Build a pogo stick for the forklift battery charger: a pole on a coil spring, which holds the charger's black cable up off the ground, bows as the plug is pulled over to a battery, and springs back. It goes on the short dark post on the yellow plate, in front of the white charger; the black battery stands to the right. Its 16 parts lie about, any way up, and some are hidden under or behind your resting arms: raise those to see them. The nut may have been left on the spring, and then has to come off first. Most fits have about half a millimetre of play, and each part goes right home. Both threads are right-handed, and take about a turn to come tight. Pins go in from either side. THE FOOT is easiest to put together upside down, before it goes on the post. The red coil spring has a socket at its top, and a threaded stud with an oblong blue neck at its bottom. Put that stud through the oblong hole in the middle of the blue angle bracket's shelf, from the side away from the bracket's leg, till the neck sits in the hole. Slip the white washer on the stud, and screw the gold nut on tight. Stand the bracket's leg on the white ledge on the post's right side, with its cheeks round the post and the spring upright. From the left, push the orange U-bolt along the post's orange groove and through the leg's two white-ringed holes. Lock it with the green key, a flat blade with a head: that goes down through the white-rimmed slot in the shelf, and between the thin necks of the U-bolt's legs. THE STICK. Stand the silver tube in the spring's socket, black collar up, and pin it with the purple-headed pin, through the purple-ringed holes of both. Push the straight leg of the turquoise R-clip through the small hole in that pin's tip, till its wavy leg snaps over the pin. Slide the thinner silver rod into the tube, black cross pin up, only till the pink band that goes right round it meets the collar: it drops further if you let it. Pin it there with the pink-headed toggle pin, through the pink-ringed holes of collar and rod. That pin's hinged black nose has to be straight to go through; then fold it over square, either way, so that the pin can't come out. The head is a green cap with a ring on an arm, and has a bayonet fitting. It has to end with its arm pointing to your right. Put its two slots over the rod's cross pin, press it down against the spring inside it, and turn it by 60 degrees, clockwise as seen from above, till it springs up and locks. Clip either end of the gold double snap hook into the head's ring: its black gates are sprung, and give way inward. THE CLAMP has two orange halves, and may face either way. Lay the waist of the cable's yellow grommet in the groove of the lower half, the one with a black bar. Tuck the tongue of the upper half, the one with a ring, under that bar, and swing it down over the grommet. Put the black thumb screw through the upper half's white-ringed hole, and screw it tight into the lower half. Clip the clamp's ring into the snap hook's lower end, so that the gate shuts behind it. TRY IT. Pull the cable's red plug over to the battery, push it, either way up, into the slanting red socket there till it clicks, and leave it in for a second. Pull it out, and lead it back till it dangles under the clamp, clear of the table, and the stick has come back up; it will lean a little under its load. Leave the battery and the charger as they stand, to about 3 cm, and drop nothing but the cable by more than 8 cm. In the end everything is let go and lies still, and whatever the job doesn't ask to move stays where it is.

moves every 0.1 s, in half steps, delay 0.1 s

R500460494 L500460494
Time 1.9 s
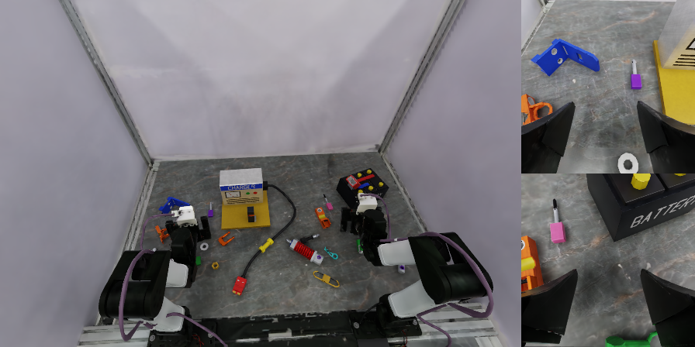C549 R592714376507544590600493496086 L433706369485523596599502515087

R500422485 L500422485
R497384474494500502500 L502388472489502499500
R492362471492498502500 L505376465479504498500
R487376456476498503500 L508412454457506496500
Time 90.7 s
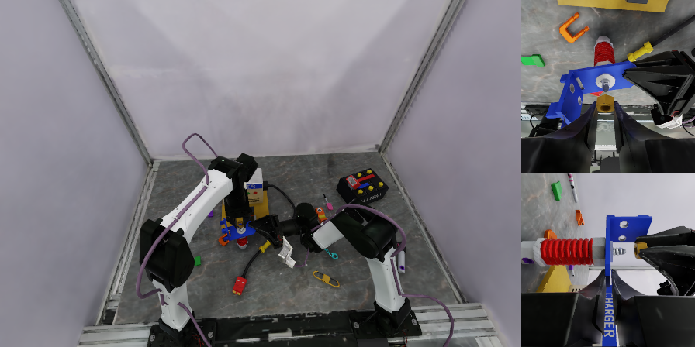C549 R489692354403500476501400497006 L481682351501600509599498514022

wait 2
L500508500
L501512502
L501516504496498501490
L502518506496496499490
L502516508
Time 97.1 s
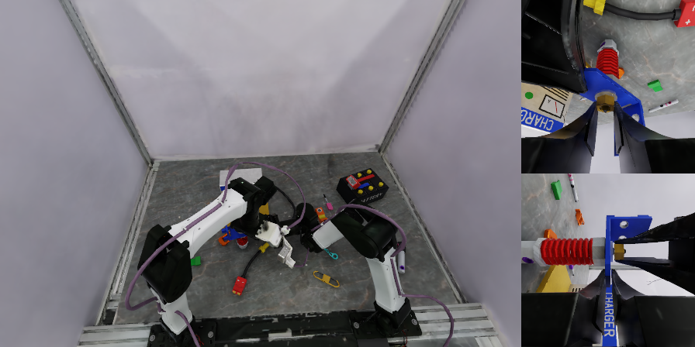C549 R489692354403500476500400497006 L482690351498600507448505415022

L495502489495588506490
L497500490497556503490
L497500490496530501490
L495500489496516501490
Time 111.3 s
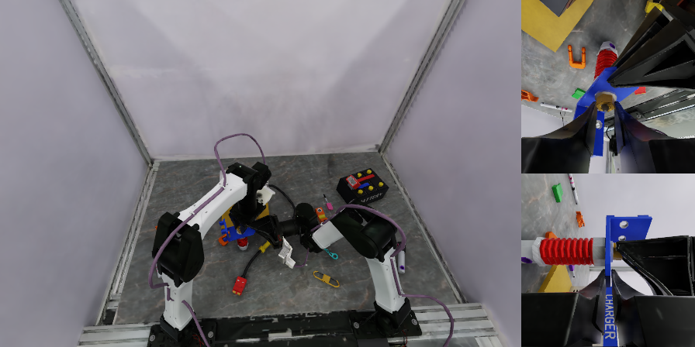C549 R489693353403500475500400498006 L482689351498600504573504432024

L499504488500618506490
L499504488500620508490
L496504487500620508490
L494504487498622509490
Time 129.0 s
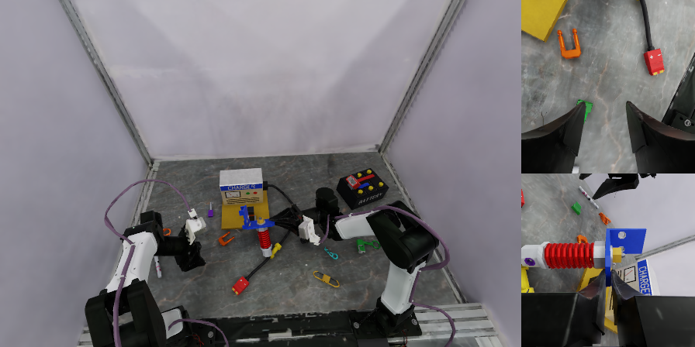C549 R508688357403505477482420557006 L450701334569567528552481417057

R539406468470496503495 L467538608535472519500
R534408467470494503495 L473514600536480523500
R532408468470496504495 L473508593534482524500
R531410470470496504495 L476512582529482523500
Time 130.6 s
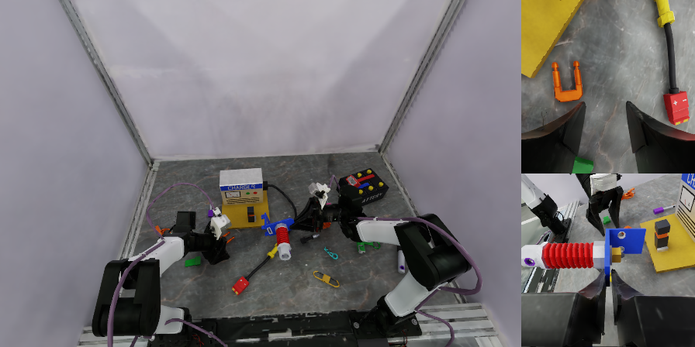C549 R524685353400505496499534594006 L466716344569566531556479420057

R501454504470502511495 L451490577533478522500
R500462508470502511495 L453490574533480522500
R498462509468504513495 L453490574533480522500
R496460516471504515495 L456490571533482520500
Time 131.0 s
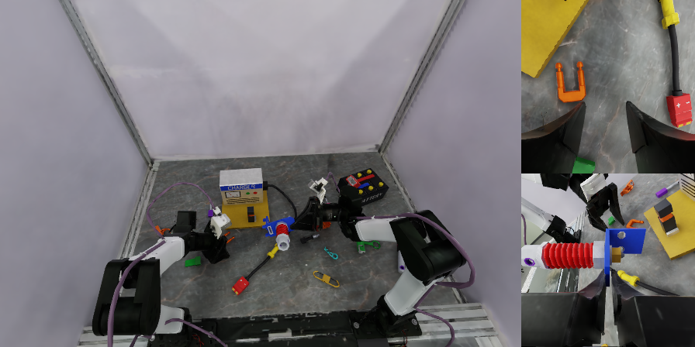C549 R525687354400506502505561579006 L466716346567566533558481421057

R495460520471504515495 L462488563530484518500
R495462524473504516495 L469486557527488515500
R492458529474504518495 L477486548524492512500
R488456539476504519495 L484484540521494507500
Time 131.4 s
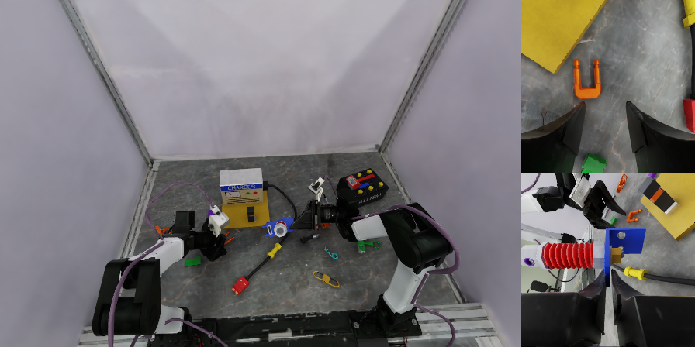C549 R525693356401508508511584553006 L462717350561568540563489423057

R488452545479504521495 L492484529516498504500
R485446556483504521495 L497488520511500501500
R487444562486504523495 L501492510506502500500
R486448568484504525495 L504494505
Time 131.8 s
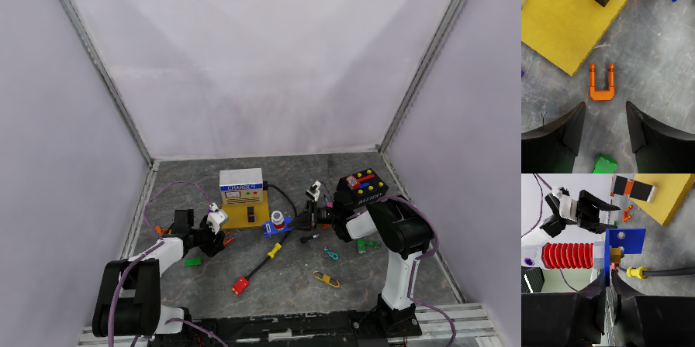C549 R524699362401510513513597521006 L460715354558567546565496424057

R487452570484504525495 L502496501
R483462584488504524495
R480468597493504525495
R475454586512504521495
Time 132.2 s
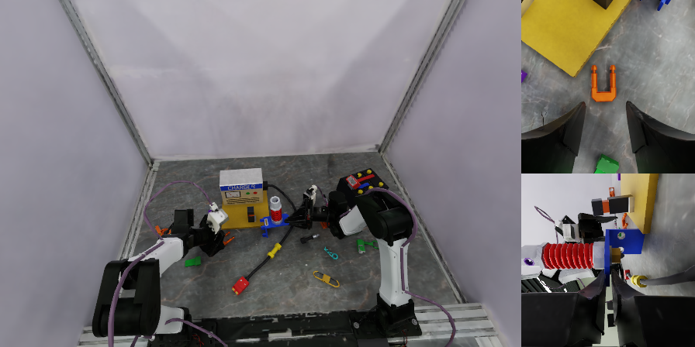C549 R522706370401510514508599489006 L460715354558566547565496424057

R471450571525508516495 L504498499
R477444544534508511495
R480440533538508510495
R485438534542508509495
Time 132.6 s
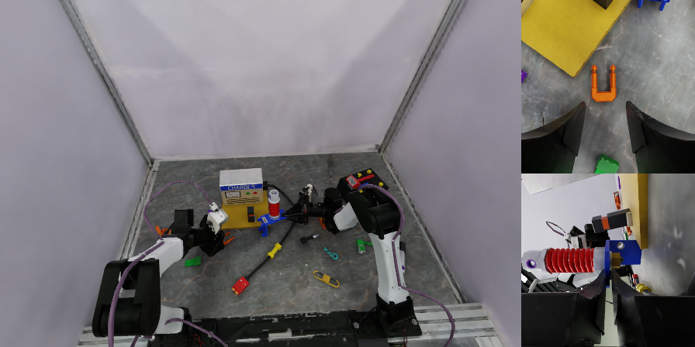C549 R520707376401507514504598479006 L460715354558566547565496424057

R487438533544508508495
R486438531545508510495
R486438531545508510495
R488440531544506508495
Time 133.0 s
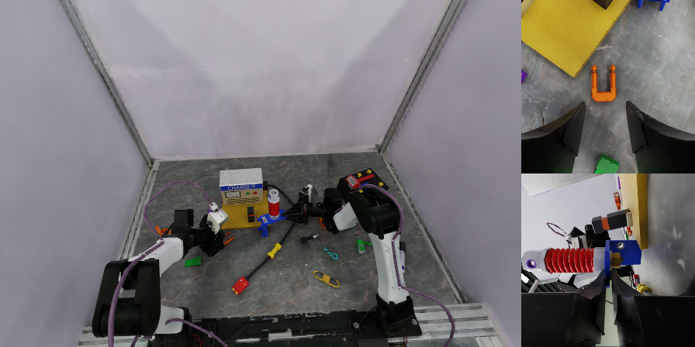C549 R520707376401507514504597478006 L460715354558566547565497424057

R492442529542506509495
R498446523538506508495
R503454518531506508495
R505458511527504507495
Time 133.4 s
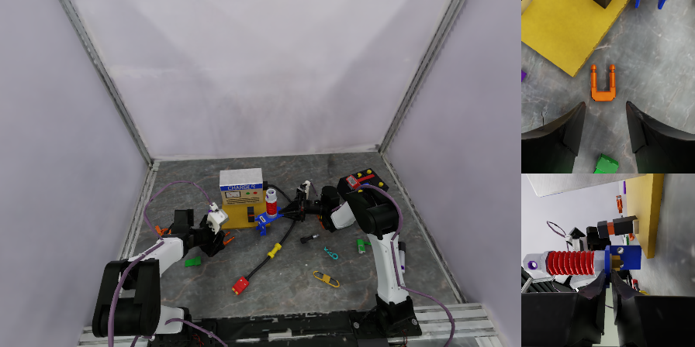C549 R517705378401505515503599486006 L460715354558567546565496424057

R505460509523502508495
R504464507519502507495
R505474488507492504495
R499492469498484501495
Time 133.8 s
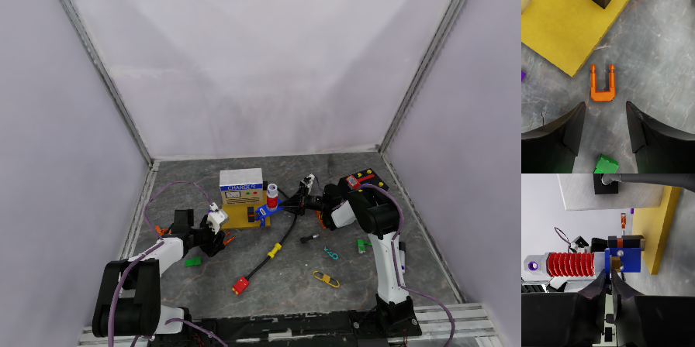C549 R518701385403500525500600499006 L461715354559566546565496424057

R495502462492482500495
R495512462489482499495
R496516466489484499495
R496516472489488499495
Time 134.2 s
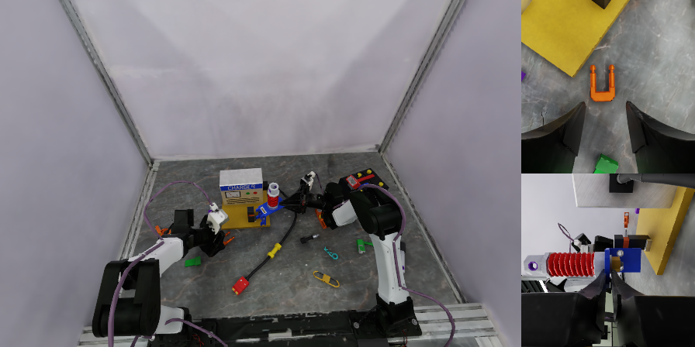C549 R518698384403499523499600502006 L461715354559566546565496424057

R498516480489492499495
R499514488491496498495
R499512496493500498495
R498510501495500497495
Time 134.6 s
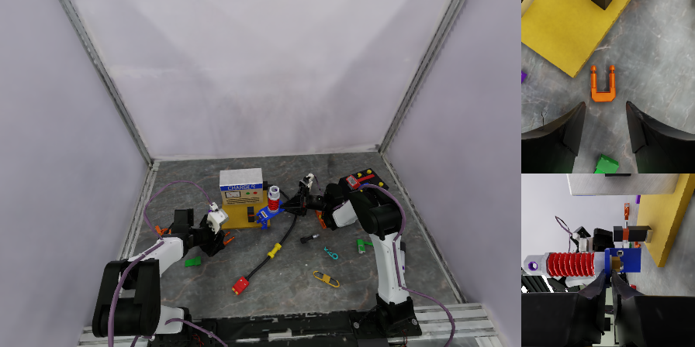C549 R519699381402499518499600500006 L461715354559566546565496424057

R498508501
R499508502
R499504502
hold
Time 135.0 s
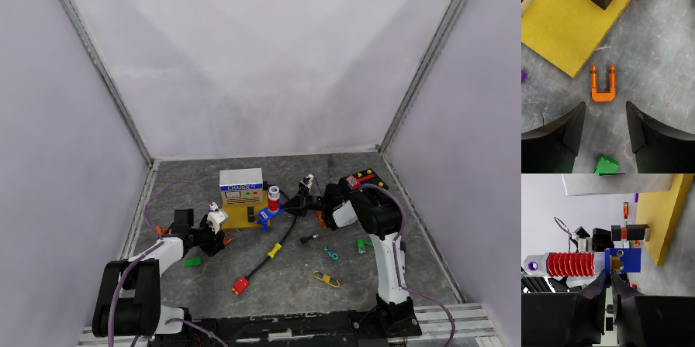C549 R519700381402500518500600497006 L461715354559566546565496424057

hold
hold
hold
hold
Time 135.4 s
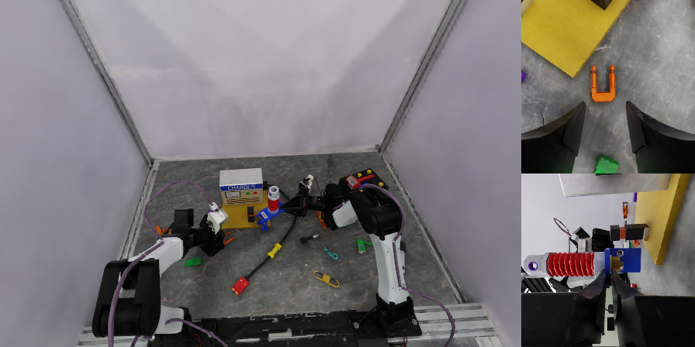C549 R519700381402501518500600496006 L461715354559566546565496424057

R502498501504516501495 L502510506504498499500
R506498500504528501495 L505522509508498498500
R510496499504540501495 L506530513510496499500
R509484504509544502495 L508542506506496498500
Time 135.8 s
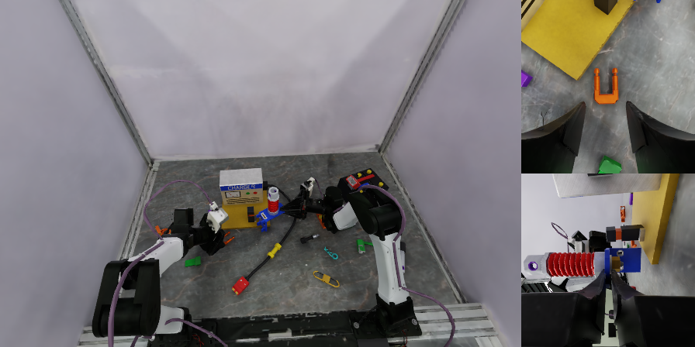C549 R519703380403503524502600493006 L461714356559564549565499424057

R508470512514536504495 L509546495
R507468517516534506495 L509542495
R507470517516534506495 L509538495
R510472512516536506495 L508542493494496500500
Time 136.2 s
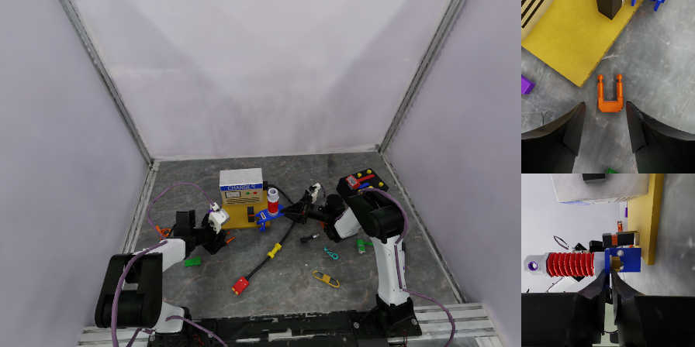C549 R519704379408505539502600493006 L462717358559562551564502423057

R509470510516540504495 L504542486492496500500
R510470512516546504495 L501538483492494500500
R506470515516542504495 L499532482492494500500
R502472520516536504495 L499532482492494500500
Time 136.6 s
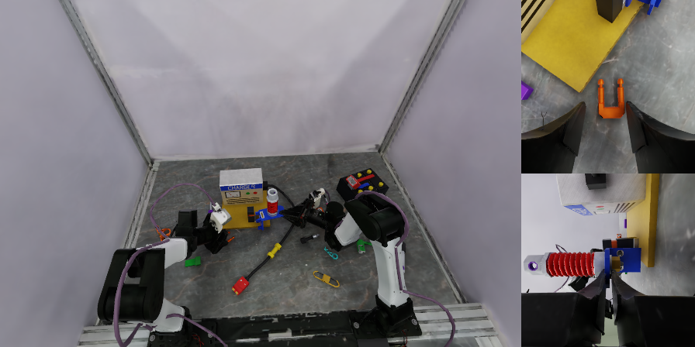C549 R519704377414505551503600494006 L463718359560561552564502423057

R506472527514528504495 L499530482492494500500
R511472530514524504495 L498532480490494501500
R511472530514522504495 L497528482490496503500
R511472530514520504495 L497518490494496502500
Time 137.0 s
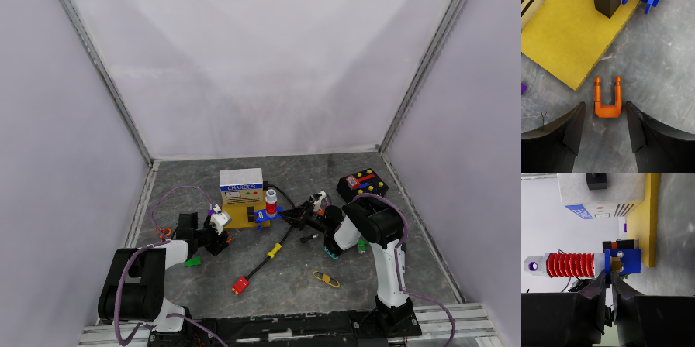C549 R518704376417505556503600494006 L463720358560562551565501424057

R510472528514520504495 L497508497
R510472526514518504495 L497508497
R509472524514516504495 L496508495
R509472523514514504495 L496508495
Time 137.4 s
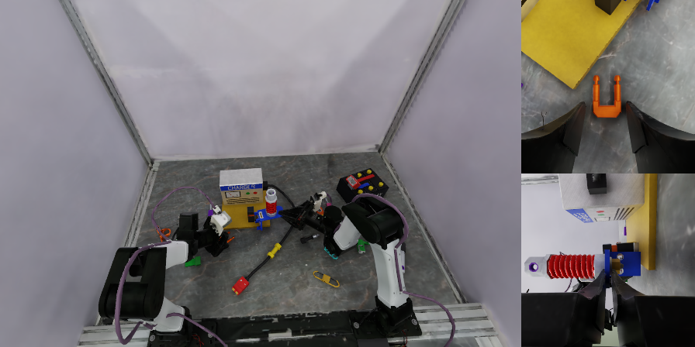C549 R518704377419505558503600494006 L463721358559562552566500425057

R509472518514512504495 L496508495
R508472514514508504495 L498508494
R507472510514504504495 L496508495
R503474503514500504495 L498508494
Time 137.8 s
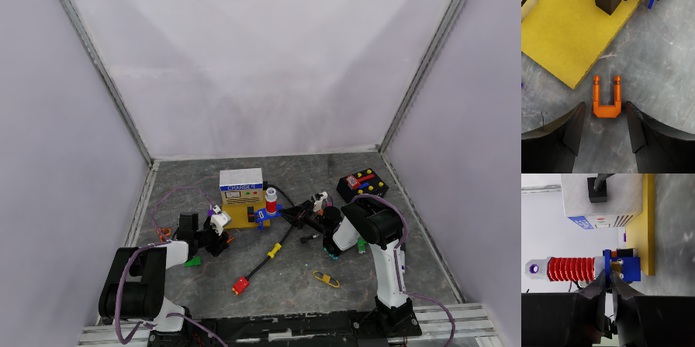C549 R519704379422506562503600495006 L463721358559562552566500425057

R503474503512500505495 L498508494
R503474503512500505495 L498508494
R503474503512500505495 L500506494
R502474501512500505495 L500506494
R502474501512500505495 L498506494
R502474501512500507495 L498506494
R502474501512500507495 L498506494
R502474501512500507495 L498506494
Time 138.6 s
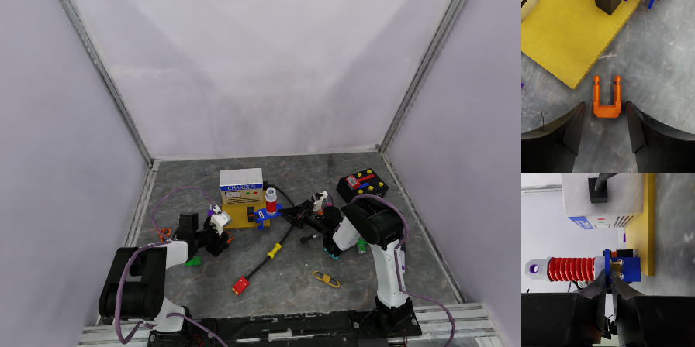C549 R519704379422506563504600495006 L463721358559562552566500425057

R502474501512500507495 L500506494
R502474501512500507495 L500508492
R502474501512500507495 L499510490
R502474501512500507495 L499510490
R502474501512500507495 L499510490
R502474501512500507495 L499510490
R501474502512500507495 L499510490
R500474500512500507495 L499510490
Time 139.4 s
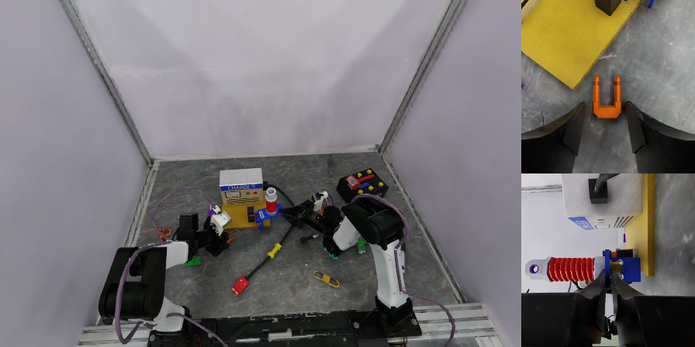C549 R519704379422506563504600495006 L463721358559561552566501425057

R500474500512500507495 L499510490
R500472500512500507495 L499510490
R500472500512500507495 L499512490
R500474500512498507495 L499510490
R500472500512500507495 L499512490
R500472500512500507495 L499512490
R498472499512500507495 L497510490
R498472499512500507495 L497512490
R498472499512500507495 L497510488494500502460
R498472499512500507495 L497510490494500502460
R498472499512500507495 L495510491495500504460
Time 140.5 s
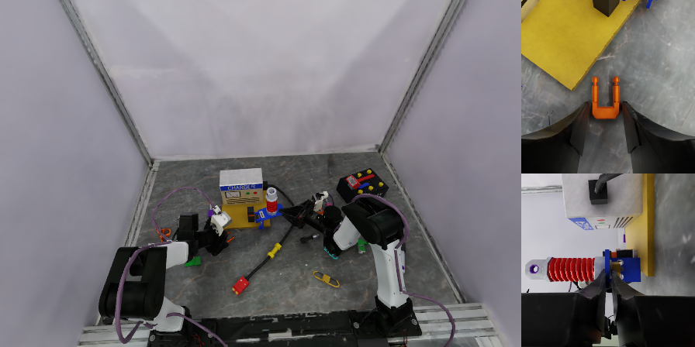C549 R519704379422506563504600495006 L464721358560561552565500424042

R498472499512500507495 L494510493497500503463
R498472501512500507495 L494510493497500503463
R498472501514500506495 L494510493497500505463
R498472499514500506495 L494510493
R498472499514500506495 L494510493
R498472499514500506495 L495472497497504503490
R498472501514500506495 L497436503495508504490
R498472501514500506495 L505414524497526505490
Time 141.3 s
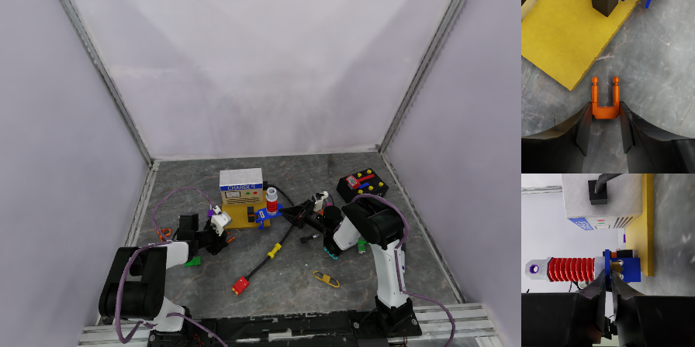C549 R519704379422506563503600495006 L463721357560562551565499424038

R498472501514500506495 L515400546501542502490
R498472501514500506495 L526396569509556495490
R498472501514500506495 L535408569507564490490
R498472501514500506495 L538428558504566486490
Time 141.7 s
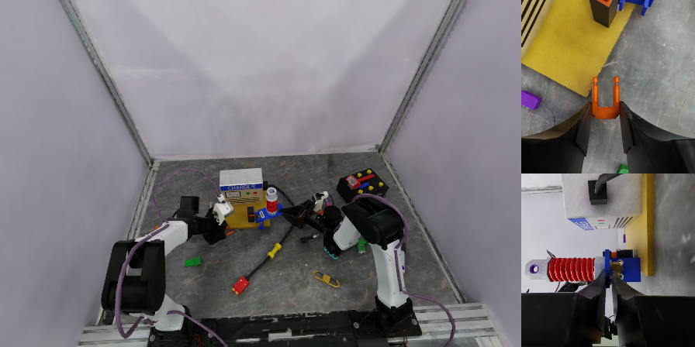C549 R519704379422506563503600495006 L463713363562569537552498415038

R498472501514500506495 L540436553506568484490
R498470501514500506495 L545446554507568481490
R498470501516498504495 L547454553509566481490
R500470500516498504495 L552452537510548478490
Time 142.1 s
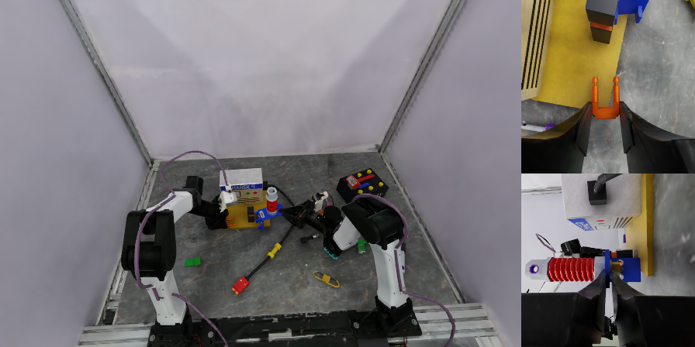C549 R519704380423506563503600494006 L466712372569571513525494403038

R500470500516500504495 L557448519510532478490
R498470499516498504495 L554438505510518478490
R498470501516498504495 L546434514513510480490
R500470500516500504495 L532434526515504479490
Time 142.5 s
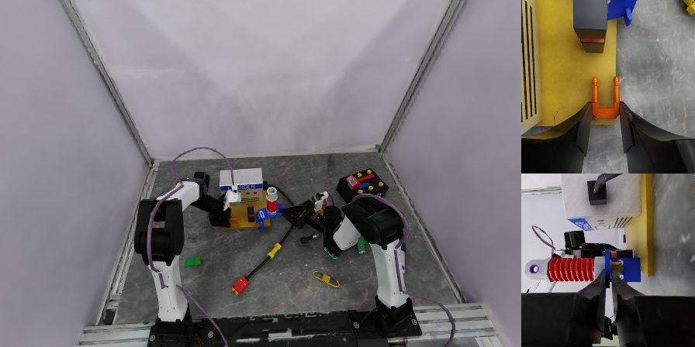C549 R519704380423506563503600494006 L469714373571570500509491401038

R498472501514498504495 L525434530517500480490
R498470499514498504495 L524436533517500480490
R498472499514498504495 L524436533517500480490
R500472500514500504495 L523438531515500481490
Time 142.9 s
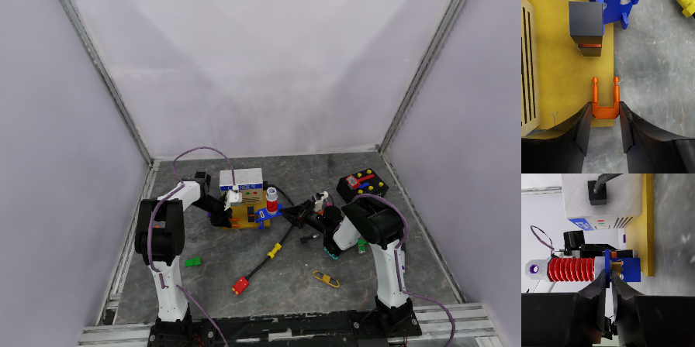C549 R519704380422506563503600494006 L471713373572570499507491401038

R500472500514500506495 L519448522512500484490
R500472500512500507495 L513460511509500487490
R499472498512500507495 L509474502506500492490
R500472500512500507495 L504486501
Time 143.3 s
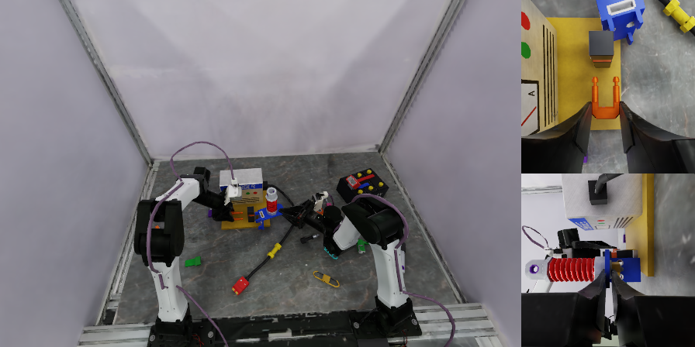C549 R519704380422506563503600495006 L473707376576565503507496400038

R500472500512500507495
R500472500512500507495 L498506499
R500472500512500507495 L497510497
R500472500512500507495 L497510497
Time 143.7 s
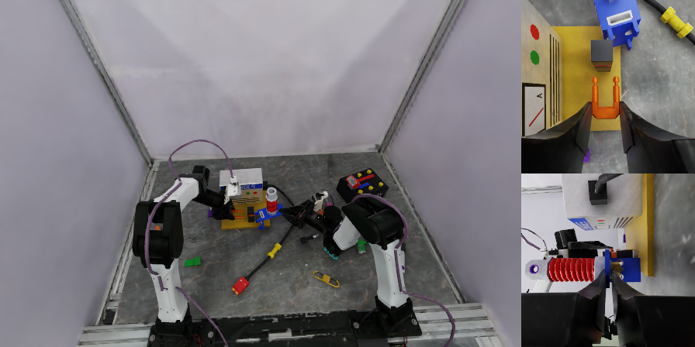C549 R519704380422506563503600495006 L474705376577563504506498400038

R500472500512500507495 L497510497
R500472500512500507495 L497508497
R500472500512500507495 L497510497
R500472500512500507495 L497508497
R500472500512500507495 L497508497
R500472500512500507495 L497508497
R503466503512496507495 L497508497
R504460505512492507495 L499508498
R507454508512488507495 L499508498
R509450510512486505495 L498506499
R510452514512484505495 L498506501
R509454518509484504495 L498506501
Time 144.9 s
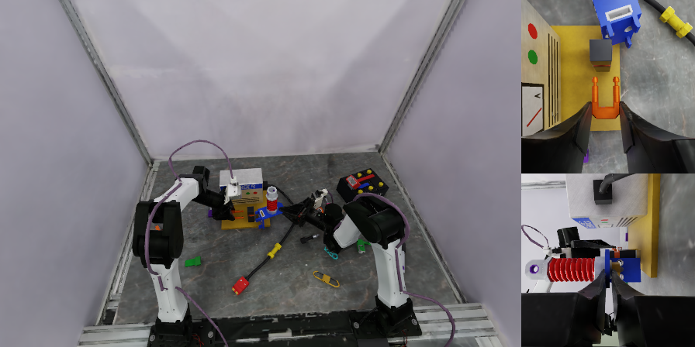C549 R519702381420504560502600497006 L474706376577563503506498400038

R505462524505484503495 L498504501
R499480519501482502495 L498504501
R491498513494480500495
R490516509489480497495
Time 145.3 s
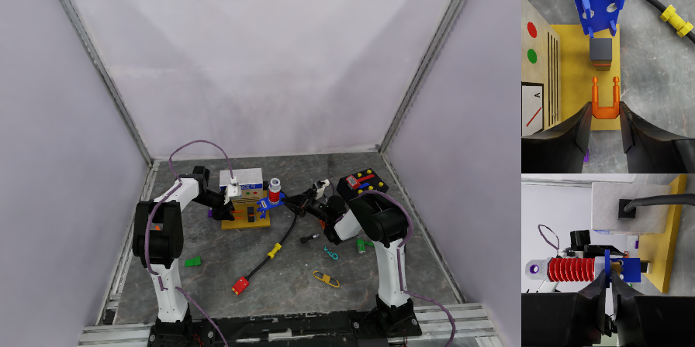C549 R521695387419496559499600505006 L474706376577564504507498400038

R493534504482482495495
R494550502477486492495
R494558502473488491495
R494556502473488491495
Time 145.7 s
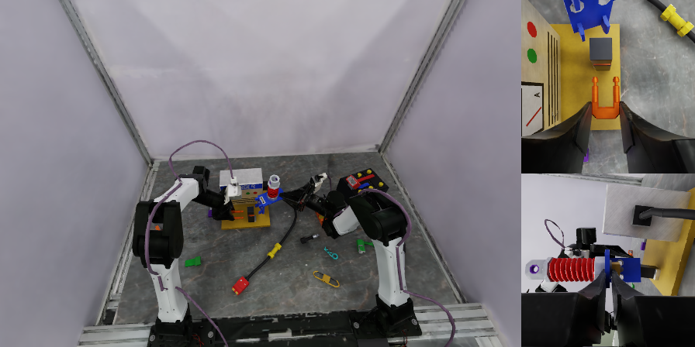C549 R519691389416491554497599512006 L474706376577564504507498400038

R493556504473488491495
R493560504473488491495
R495562504470490490495
R498562501470490490495
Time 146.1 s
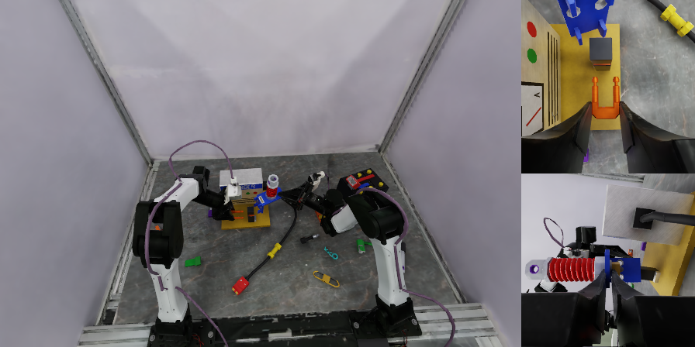C549 R518691391415490552496599513006 L474706376577564504507498400038

R499558496470492490495
R501554496471492492495
R501554496471494492495
R501554496471494492495
